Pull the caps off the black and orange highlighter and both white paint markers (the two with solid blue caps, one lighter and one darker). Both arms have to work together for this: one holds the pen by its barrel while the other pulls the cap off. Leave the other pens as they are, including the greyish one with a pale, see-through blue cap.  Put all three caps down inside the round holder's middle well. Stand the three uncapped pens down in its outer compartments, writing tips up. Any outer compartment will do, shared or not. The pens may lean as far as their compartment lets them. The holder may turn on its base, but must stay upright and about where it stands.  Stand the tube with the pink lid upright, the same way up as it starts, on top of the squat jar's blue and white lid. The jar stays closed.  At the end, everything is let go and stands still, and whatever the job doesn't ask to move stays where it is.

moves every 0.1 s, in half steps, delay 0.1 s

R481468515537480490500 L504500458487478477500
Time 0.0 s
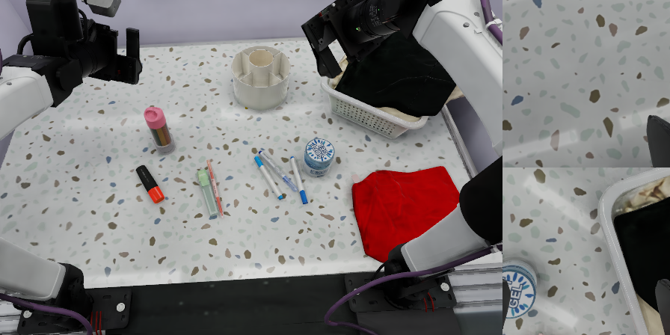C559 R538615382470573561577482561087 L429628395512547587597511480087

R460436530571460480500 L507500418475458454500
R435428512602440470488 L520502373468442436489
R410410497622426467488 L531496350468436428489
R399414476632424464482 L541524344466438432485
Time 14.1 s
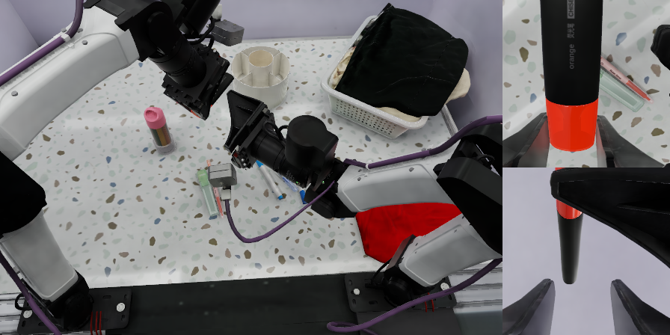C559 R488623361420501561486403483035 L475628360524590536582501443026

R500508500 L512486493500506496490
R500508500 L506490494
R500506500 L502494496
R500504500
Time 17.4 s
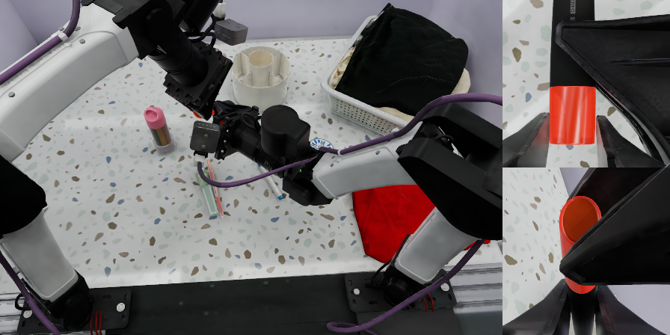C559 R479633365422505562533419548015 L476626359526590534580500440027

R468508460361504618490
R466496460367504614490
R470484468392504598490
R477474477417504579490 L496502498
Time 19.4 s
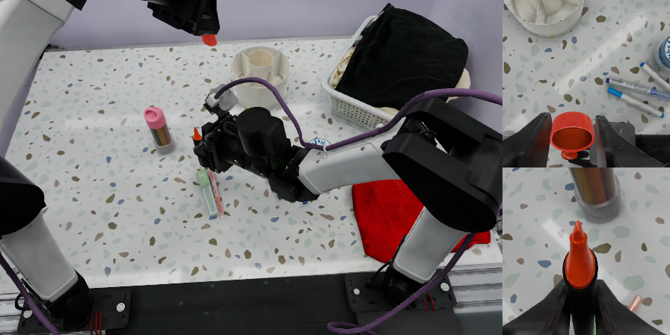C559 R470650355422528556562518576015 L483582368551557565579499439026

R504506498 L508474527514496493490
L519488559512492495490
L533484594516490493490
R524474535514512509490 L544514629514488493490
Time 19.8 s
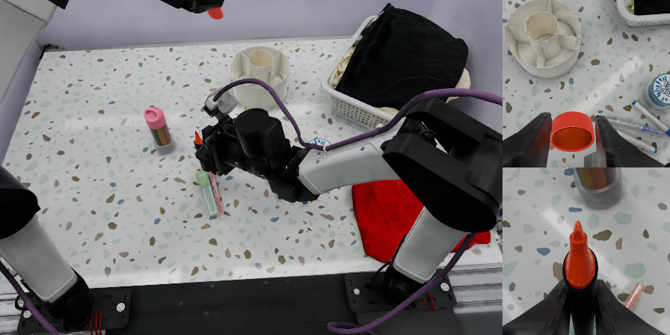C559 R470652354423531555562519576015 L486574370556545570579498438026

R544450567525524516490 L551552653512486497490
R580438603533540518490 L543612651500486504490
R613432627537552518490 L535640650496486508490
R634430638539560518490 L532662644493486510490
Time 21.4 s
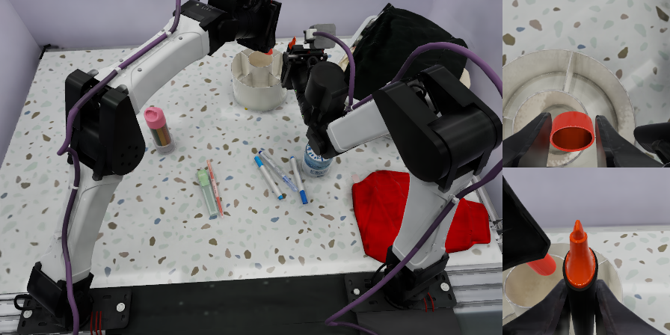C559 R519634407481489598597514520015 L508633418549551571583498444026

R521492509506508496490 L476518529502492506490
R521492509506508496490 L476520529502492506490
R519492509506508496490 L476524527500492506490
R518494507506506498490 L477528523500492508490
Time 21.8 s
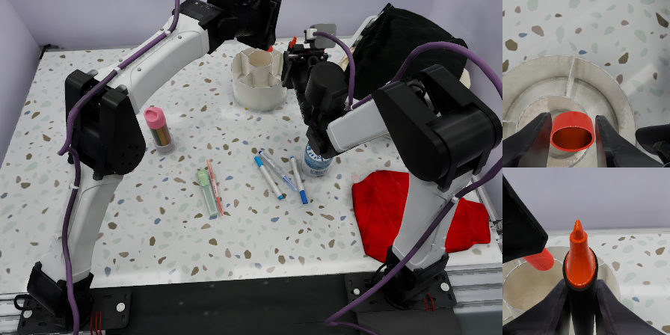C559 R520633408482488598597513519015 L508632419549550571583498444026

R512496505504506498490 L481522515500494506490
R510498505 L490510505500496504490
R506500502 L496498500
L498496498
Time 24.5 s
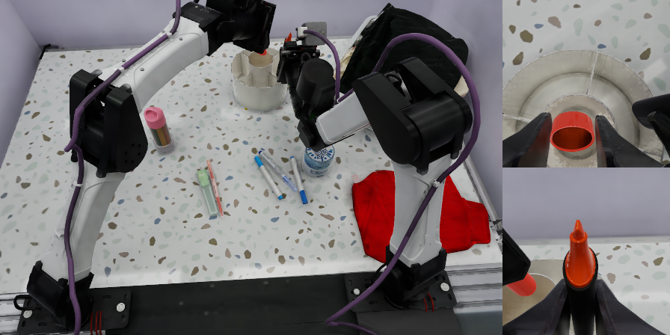C559 R518639416485487598598511516015 L505637422545552572585499447026

R499550510490500495490 L505572510492500506490
R500528504 L507584510490500507490
R500514502 L507594510488500507490
R500504500498500500514 L507588510490500507490
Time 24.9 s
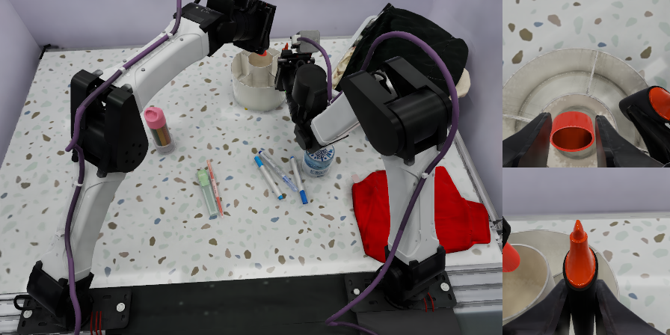C559 R517647418485493599598509516015 L505639422545553572585499447026

R500500500500500500509 L505568510492500506490
R500500500500500500508 L506548508
L504538508
L504540508
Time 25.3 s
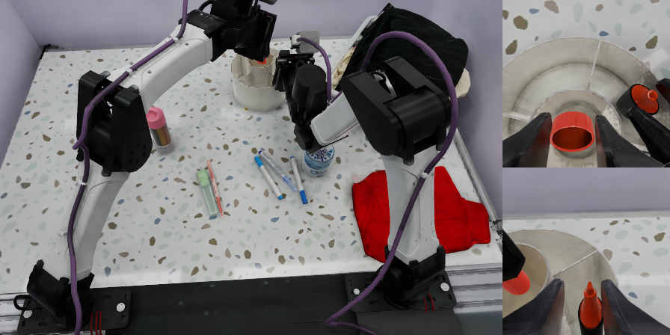C559 R517647418485493599598509516023 L505644422544556570585499447026

L504540508
L504538506
L502530504
L502514502
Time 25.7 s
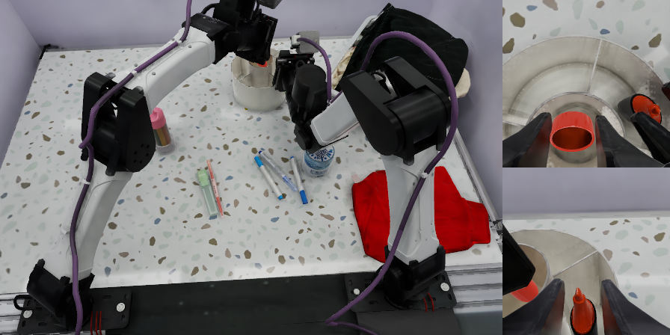C559 R517647418485493599598509516023 L505648423544557569585499447026

R505458484506498504500
R508416468514498507500 L500488500
R531378444519500509500 L500490500502500500514
R553346423525502514500 L500494498502500500507
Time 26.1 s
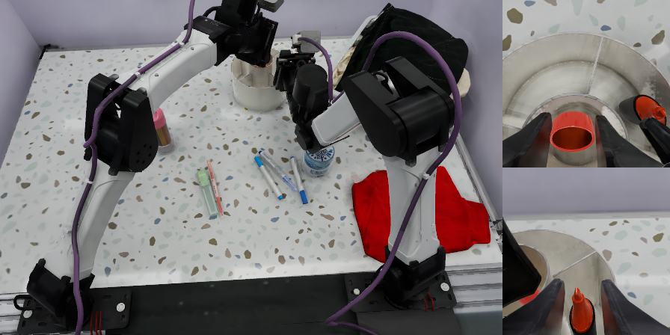C559 R518644416485492599598510516023 L506649423543558569585500447026

R588398409508506502500 L498496498502500500505
R612466404486508491500 L498496500
R593532389461500478500 L496452498506500496500
R555564377446488471500 L498408494513500491500
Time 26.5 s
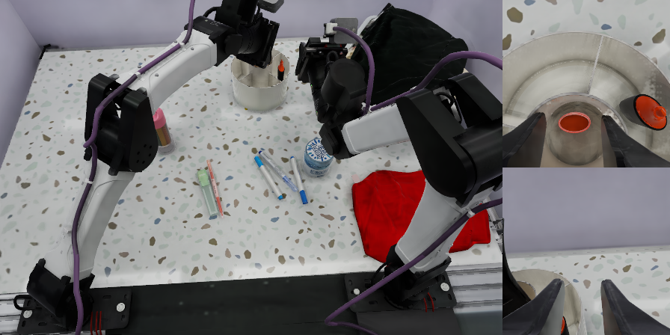C559 R532626404490485598599512512023 L506650423543558569585500447033

R496558360442470469500 L492416439481480479500
R461552347442456469500 L483428385448462467500
R441554340440448466500 L478476336416444467500
R436564334436444462500 L483528309397434472500
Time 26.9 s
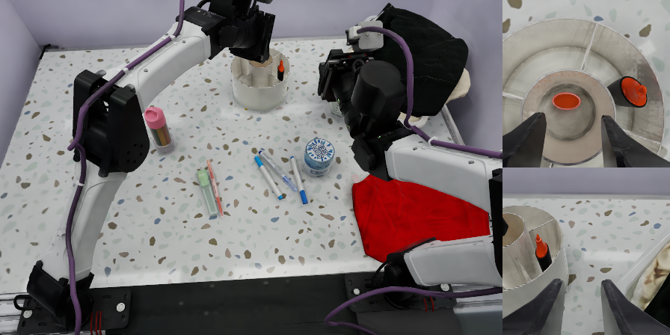C559 R536623385481503598598505519023 L503642417542561567588489455033

R442568332432444460500 L492580295391428484500
R448554333432442458500 L491616285384424495500
R454534333434442458505 L485618287389420507500
R460526331433440454505 L478598296399416516500
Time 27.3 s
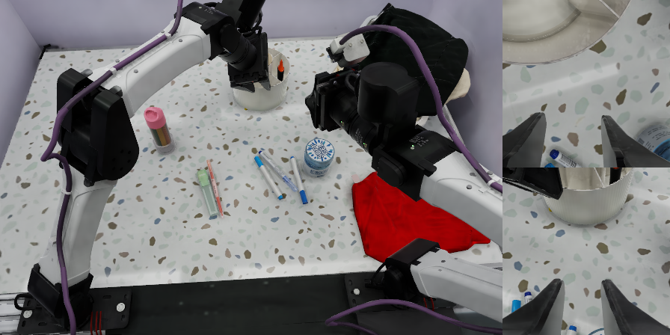C559 R526624363459529586590500543024 L503649391532584544594468493033

R459504345438442456505 L479576314414420525500
R460480361446446459500 L482566329426428530500
R459454409469460476500 L494552371448450525500
R457444451487472487500 L499550410467472520500
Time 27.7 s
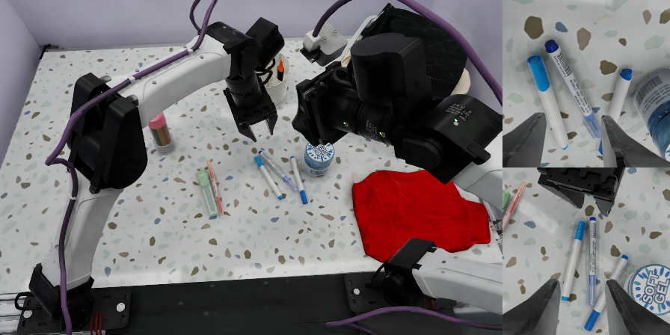C559 R517614344444551565576500565028 L504659367516597517592480533033

R475472475494484494500 L495540446479484517500
R487492483496490496500 L490534465483490513500
R497502484498492496500 L484534473485492513500
R499504486498494496500 L482532473485494513500
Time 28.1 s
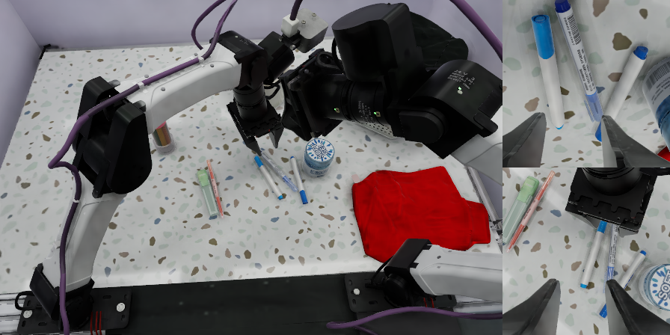C559 R513610342442557559571500570028 L505661361512599512590484541033

R497500488498492498500 L483530475487494513500
R495498488500494500500 L483530475487496513500
R495496490500494500500 L483528477487496511500
R496498494 L487522481491498510500
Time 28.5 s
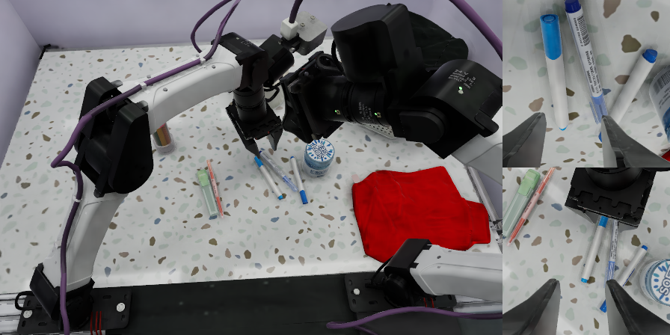C559 R513610340442558557570500571028 L504663360510599509589487543033

R498498496 L493510486496500506500
L498502494
hold
L500498502
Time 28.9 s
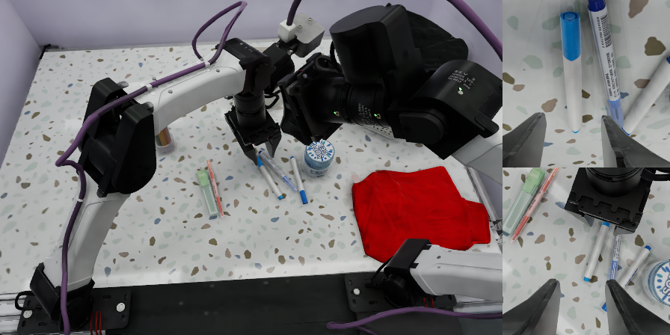C559 R513610340441558556569500573028 L503665358506600506590492544033

L500498504
L500498504
L500496504
L500496504
L500496504
L500496502
L500496502
L500496502
L500496502
L500496502
L502496502
L502496502
L502496502
L504520496496500502500
L506544492492502506500
L507558490490502507500
L507570488489502509500
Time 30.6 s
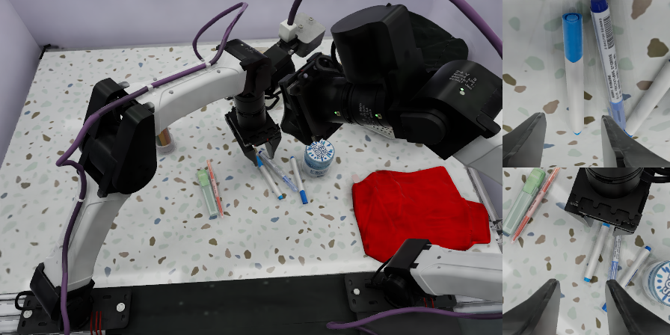C559 R513610340441558556569500573028 L503667358505600505590493544033

L509564490489502509500
L510548493494502506500
L512536497496502504500
L512528499
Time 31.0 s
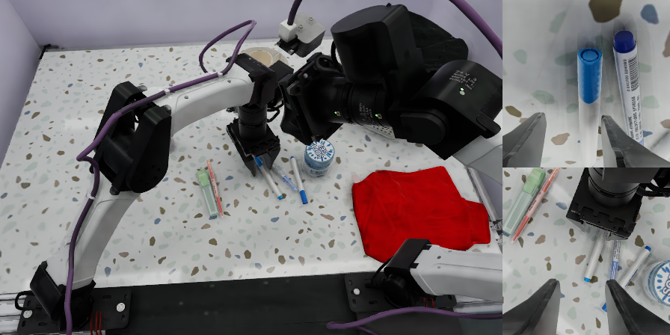C559 R513610340441558556569500573028 L502676356500600499590501544033

L514522501498502500467
L514520501498502500467
L514516501498502500479
L514516501498502500490
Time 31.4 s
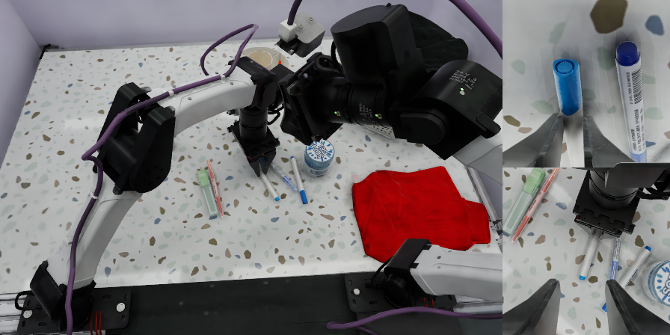C559 R513610340441558556569500573028 L502677356499600499590501544011

L537472526517512483490
L559426552536522466490
L562386562557536451490
L558346566576548442490
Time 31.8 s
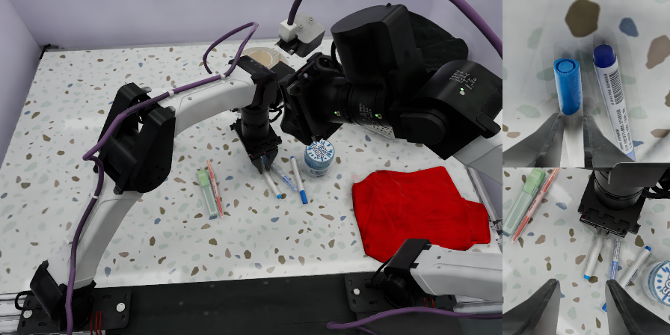C559 R513610340441558556569500573028 L505676359504600504592495540011

L539332554588556443490
L533336556597560444490
L521354551605560450490
L511368547611560456490
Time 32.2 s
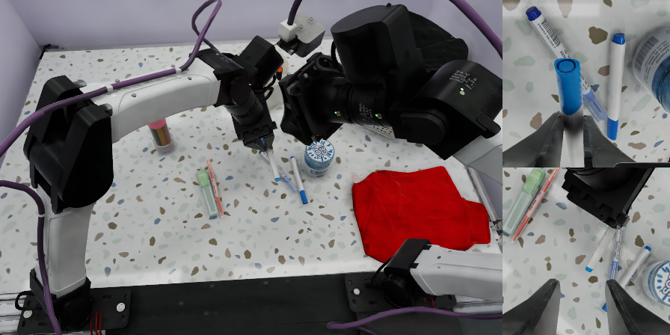C559 R513610340441558556569500573028 L506657361531590532593464510011

L506368542620554463490
L504352540628550466490
L498340540634544468490
L494330536638536470490
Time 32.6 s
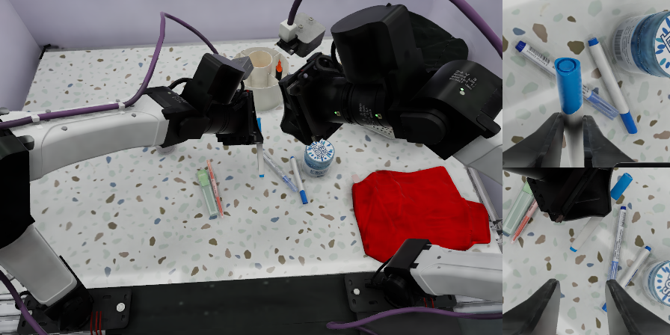C559 R513610340441558556569500573028 L501647360553564555585458468011

R483508517496500496500 L486336529636528476490
R466516534491500489500 L479342523633520480490
R436516562489500487500 L475368517619512485490
R417520579487500485500 L471390510605506490490
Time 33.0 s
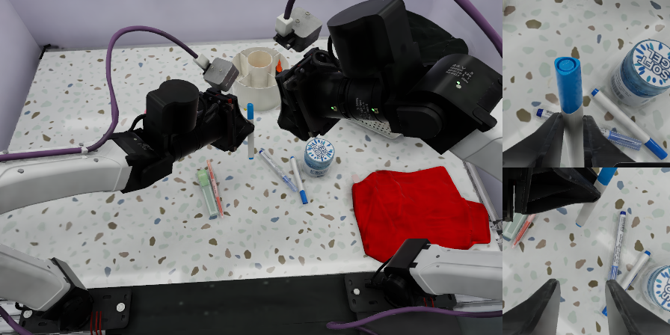C559 R510609342441558556569500573028 L497636360566527570575479437011

R419532579487500485500 L476432507571504492490
R428534570489500487500 L482466503542502496490
R453520547494500494500 L490466505526500494490
R468510534498500496500 L498464506519500491490
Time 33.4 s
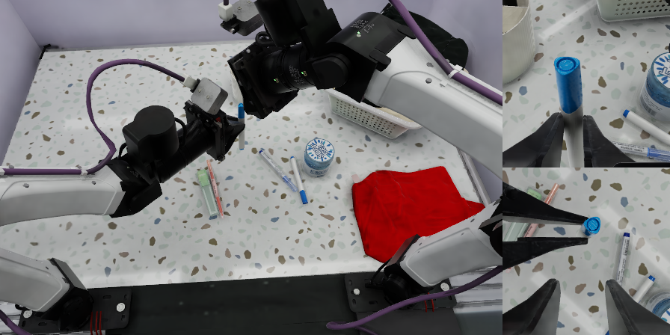C559 R497616354447568550569500573028 L493634359568510573573497432011

R485508517 L502460508517502491490
R495504510 L504460508515502489490
R500500504 L504462508515502491490
L502462508515500491490
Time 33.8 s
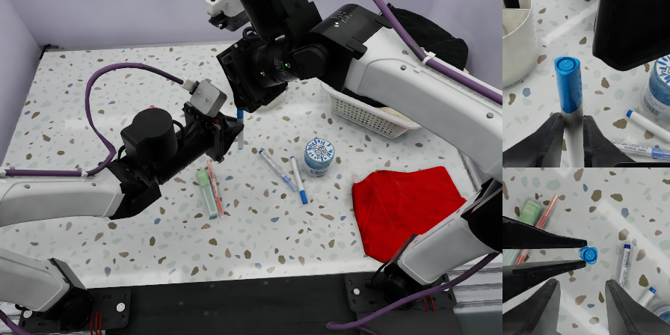C559 R494617357448570549569500573028 L492634359568509573573499432011

L502468506513500491490
L502474504508500492490
L502484502506500494490
L502494502
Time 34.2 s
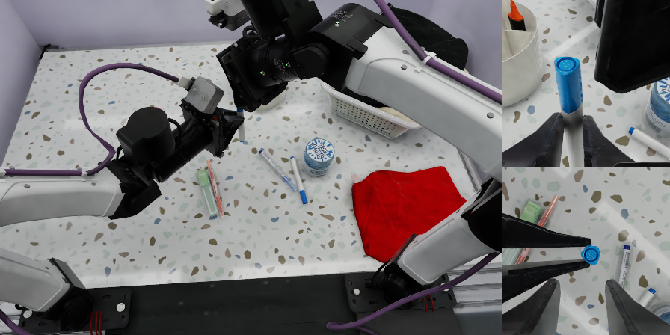C559 R494616357448569549569500573028 L492630360568502573573500432011

hold
L502506500
L500510498
L500510498
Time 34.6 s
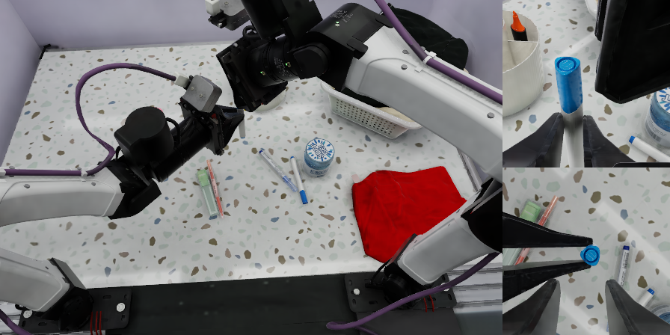C559 R494616357448569549568500573028 L492628360568500574574500432011

L500510498
L500508498
L502508500
L502508500
L500508500
L500506498
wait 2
